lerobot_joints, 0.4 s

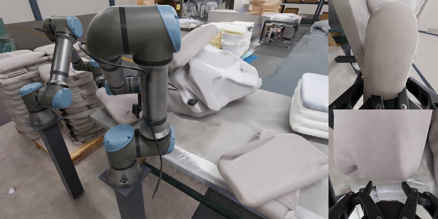R joints -45 -84 -141 -39 94 -32, 334 -178 56, 4 13 -99, 97 -23 1, 88. L joints -64 -130 -106 -123 52 89, 388 203 69, -42 -91 0, 0 0 100, 50. Camera -343 -806 685, 68 49 -54, 58 -82 -1
{"right_j1.pos": -44.9, "right_j2.pos": -84.2, "right_j3.pos": -141.4, "right_j4.pos": -39.1, "right_j5.pos": 93.9, "right_j6.pos": -31.9, "right_grip.pos": 100, "left_j1.pos": -64.4, "left_j2.pos": -129.9, "left_j3.pos": -106.1, "left_j4.pos": -123.0, "left_j5.pos": 51.8, "left_j6.pos": 89.1, "left_grip.pos": 57}

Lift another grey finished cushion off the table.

{"right_j1.pos": -44.9, "right_j2.pos": -84.2, "right_j3.pos": -141.4, "right_j4.pos": -39.1, "right_j5.pos": 93.9, "right_j6.pos": -31.9, "right_grip.pos": 100, "left_j1.pos": -64.0, "left_j2.pos": -128.7, "left_j3.pos": -106.1, "left_j4.pos": -124.2, "left_j5.pos": 52.0, "left_j6.pos": 89.1, "left_grip.pos": 11}
